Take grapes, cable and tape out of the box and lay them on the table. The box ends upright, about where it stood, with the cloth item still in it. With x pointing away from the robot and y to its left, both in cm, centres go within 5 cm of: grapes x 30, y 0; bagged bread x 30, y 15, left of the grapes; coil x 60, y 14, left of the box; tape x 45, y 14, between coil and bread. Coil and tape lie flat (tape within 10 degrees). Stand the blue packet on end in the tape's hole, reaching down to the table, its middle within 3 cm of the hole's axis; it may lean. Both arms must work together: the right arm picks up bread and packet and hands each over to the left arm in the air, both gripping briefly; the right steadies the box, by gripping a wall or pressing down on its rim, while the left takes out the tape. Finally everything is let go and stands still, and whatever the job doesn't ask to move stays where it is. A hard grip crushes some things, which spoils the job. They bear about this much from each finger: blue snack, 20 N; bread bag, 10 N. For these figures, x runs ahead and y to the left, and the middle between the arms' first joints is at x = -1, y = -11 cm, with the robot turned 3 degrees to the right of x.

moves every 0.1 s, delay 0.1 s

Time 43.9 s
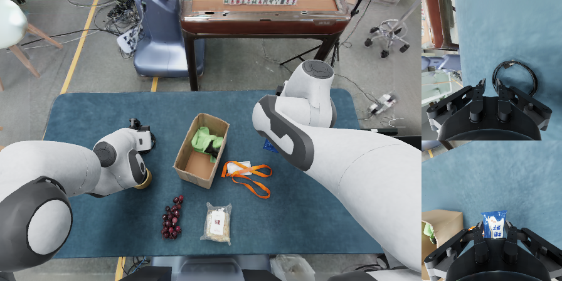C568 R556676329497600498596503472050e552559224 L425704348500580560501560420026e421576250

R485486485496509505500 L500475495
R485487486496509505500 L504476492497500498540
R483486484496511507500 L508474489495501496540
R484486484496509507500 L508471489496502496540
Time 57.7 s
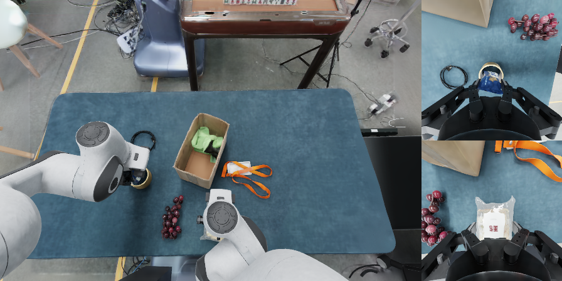C568 R505708256500600500600500492085e541552206 L430690299493600501487500401050e423551212

R502516501 L504511500501500508500
R502515500 L503510500501500507500
R501509501 L502509500500500504500
R500503501 L500507500
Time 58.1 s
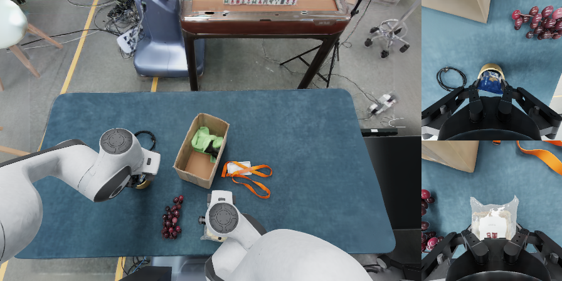C568 R506714255500600500600500492085e540555213 L432694299484599503487500401050e418553216

R500499500500499499489 L500504500
R500498500500499499489 L501504499
R501497500500500500492 L500503499
R500498500 L500503499
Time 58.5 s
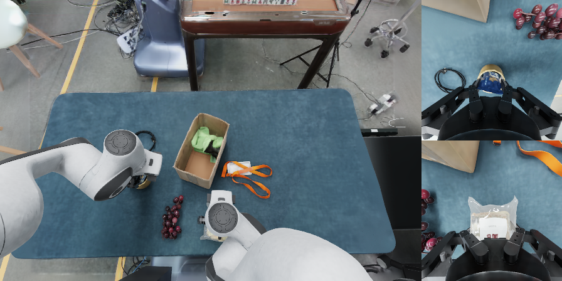C568 R506714256501600501600499493074e539555214 L432697299483598502487500401050e415554218

L500502500500500500525
L500500500500500500525
L500499500500500500523
L499499499500500500513
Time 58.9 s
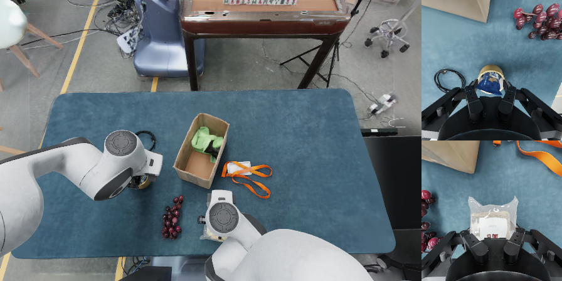C568 R506714256500600500600500492074e540554213 L432697299483598503487500401066e415555219

R500492500 L500499499
R500484500 L499498499
R501477500 L501490498
R501476499 L502481498
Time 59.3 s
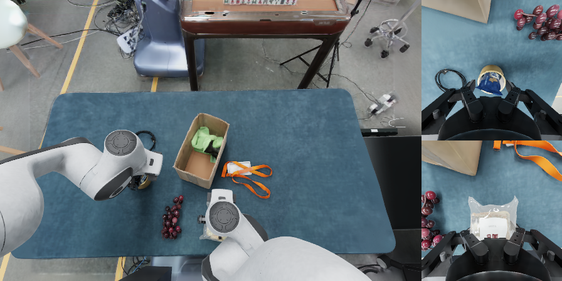C568 R506711256500600501600500492074e541553210 L433697299483599503487501401075e415554219

R500471498 L504470498
R500465499 L506465497
R500461499 L506463496
R499462498 L507463497
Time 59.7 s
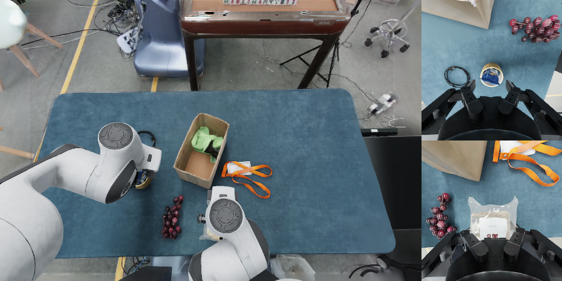C568 R506697256500600501600500492074e543549190 L434684299483598503487501401075e434550207

R500470499 L507470498
R500475500 L503477499
R499488500 L501489499
R499496500 L502496499
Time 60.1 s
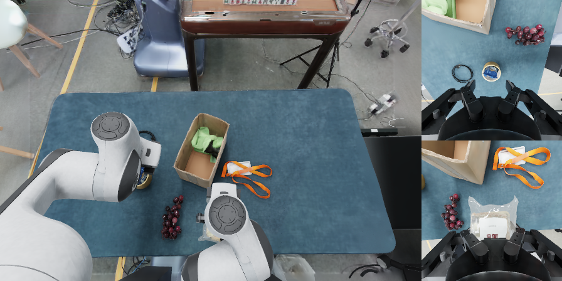C568 R506685256500600501600500492074e546548175 L436673299483598503487501401075e448550196

hold
hold
hold
hold
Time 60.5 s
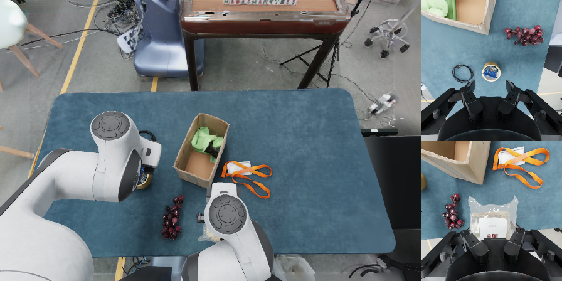C568 R506684256500600500600500492074e547548174 L437673298483598503487500401075e449551195

hold
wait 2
R498496501499503501500 L500497498498497499500
R497491502498507502500 L500494497497494497500
R495483503496511504500 L501489496495491495500
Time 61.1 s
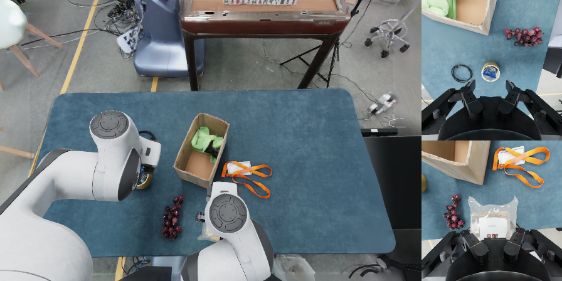C568 R505684256499600500599501489074e547548174 L436672298484599501490499400075e448550195

R494479504496514506500 L502487495494488494500
R493477504495516507500 L503486493493487494500
R493477504495516507500 L503485494493486493500
R493477504495516506500 L502485494492486493500
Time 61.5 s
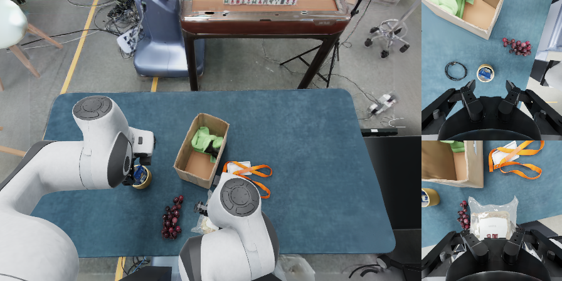C568 R503676258490599495594508468074e549549171 L437667296493599490508491401075e447550196

R493476505496516506500 L501485494492487493500
R493479504495516506500 L502485494493486493500
R492481505495516507500 L502485494493486493500
R490485505495516507500 L502485493493486493500
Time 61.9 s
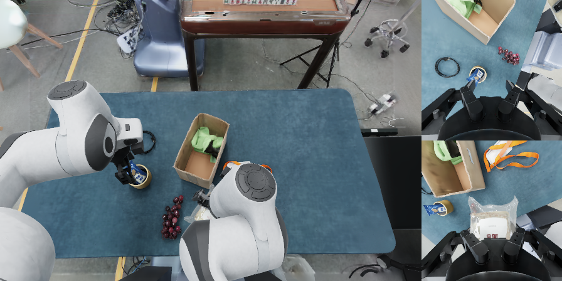C568 R499667261478597492583514445074e551549168 L438662293507598479527478406075e444550197

R488488505496516507500 L502485494493486493500
R486493504495516506500 L502485494493487493500
R484495505495517506500 L503485494493487494500
R482498506495516507500 L502484495493486493500
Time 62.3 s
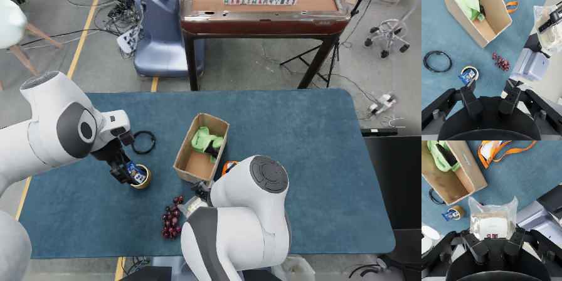C568 R494662263467594492565517426074e551549169 L438656290521594472543466416075e442549198

R480500506496516507500 L502485494493486493500
R480501506496516507500 L502485494493486493500
R481501506496516506500 L503485494493486493500
R480500506496517506500 L503484494493487493500
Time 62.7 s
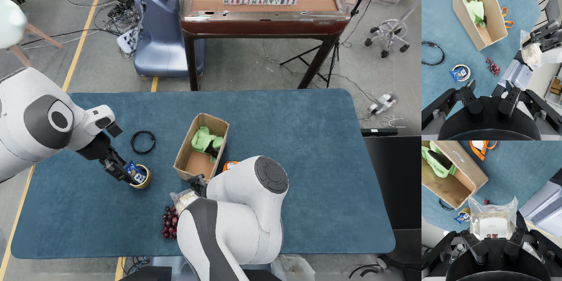C568 R487662266456590495543517412074e550548172 L439650288537588469555453431075e439549199

R480500506496517506500 L501484494493487493500
R480500506496516507500 L502484494493486494500
R481501506496516507500 L502485494493486493500
R481501507496516507500 L502485493494486493500
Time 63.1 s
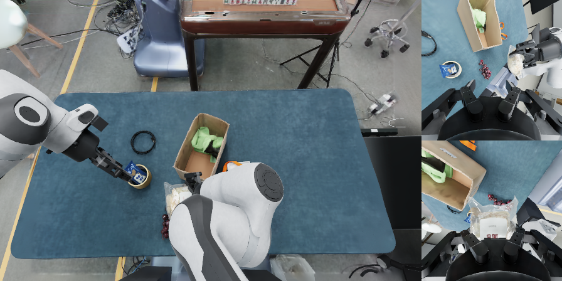C568 R479662269447585502519514403074e549548175 L440644286552580469562440450075e438549199

R480500506496516507500 L502485493494486493500
R480500506495516507500 L504486492493486494500
R481500507496517506500 L506487493493486494500
R483500505497514505500 L513499492495490495500
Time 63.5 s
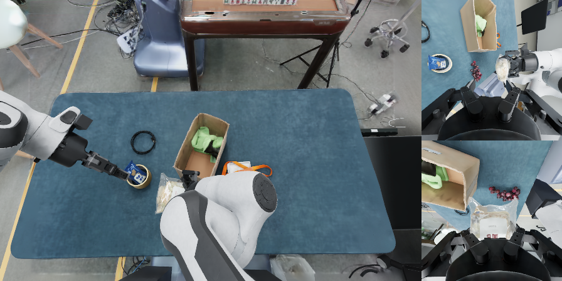C568 R472662272440579510493507400074e548548179 L441638283565571474565430470075e440549197

R487500503498510504500 L516508491498494497500
R491500502498507503500 L519512492498497499500
R494500504498506503500 L514509496499497499500
R494499501499504502500 L508504498
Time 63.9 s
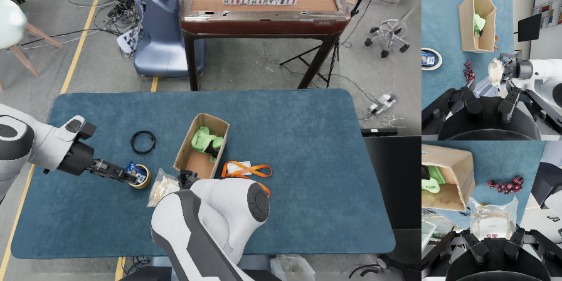C568 R467663273438577516479503402074e546548181 L447640280570567477564426479075e443549194

R495499501500503501500 L505505498
R496499501500503501500 L506505498
R496500501499503501500 L507505498
R497500501499503501500 L507505498
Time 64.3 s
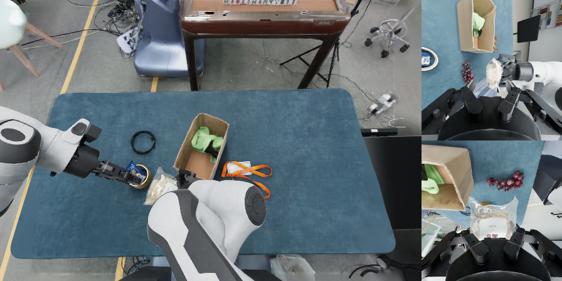C568 R465662274437575518474501403074e546548182 L449642280571566477563425480075e443549194

R497500501 L506505498
R496499500500502501500 L506505498
R497500500 L504504498
L502501499
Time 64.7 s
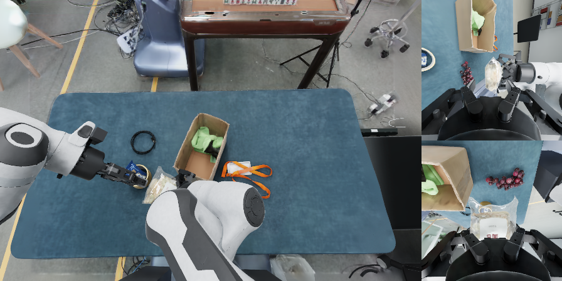C568 R464663274437575519472500404074e545548183 L451644279571566477563425480075e444549194

hold
hold
hold
hold
hold
